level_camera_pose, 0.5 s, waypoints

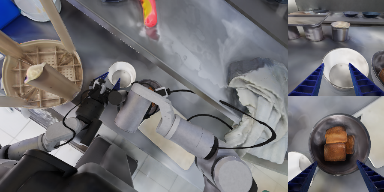R 111 637 101, 29 92 26, 34 15 -93, 94. L -27 639 200, 43 26 87, 90 0 -44, 58. Camera 760, 18 97 17, 98 -18 0
R528659275529592526534515407094 L493660300543526587590500456058

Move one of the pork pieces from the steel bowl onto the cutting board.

R526661277528592526532517407093 L493660300543526587590500456059
